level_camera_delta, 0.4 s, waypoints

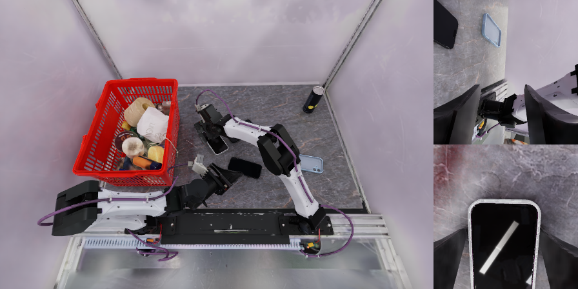R -56 834 529, -32 80 51, 84 0 54, 83. L 49 687 255, 68 24 69, 30 -95 4, 48. Camera 851, -2 87 49, 100 3 0

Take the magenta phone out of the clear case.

R502503499499500499451 L500500500500500500501
